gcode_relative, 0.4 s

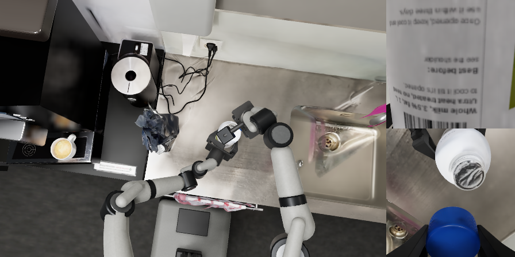R 547 -103 481, -1 1 -100, 75 66 0, 37. L 540 -71 292, 89 -36 -27, 37 93 0, 73. Camera 350 40 1465, 16 2 -99, 15 -99 0

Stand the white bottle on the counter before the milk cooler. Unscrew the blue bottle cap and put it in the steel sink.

T1 G91 G1 X1.4 Y-7.5 Z1.1 A-0.1 B-0.1 C-2.8 S19.5
T2 G91 G1 X0.1 Y2.0 Z2.8 A-0.2 B0.0 C-0.2 S57.8
